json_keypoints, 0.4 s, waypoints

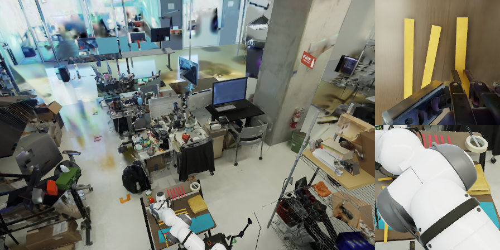R 724 208 36, 0 -1 -100, 99 17 0, 11. Camera -528 370 2040, 77 -27 -57, -33 -95 0
{"arm": {"points": [724.3, 208.3, 156.4, 709.0, 204.9, 36.4, 740.0, 210.1, 36.4]}}

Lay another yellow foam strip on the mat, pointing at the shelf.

{"arm": {"points": [643.0, 226.3, 175.9, 635.9, 219.2, 55.9, 651.0, 232.4, 55.9]}}
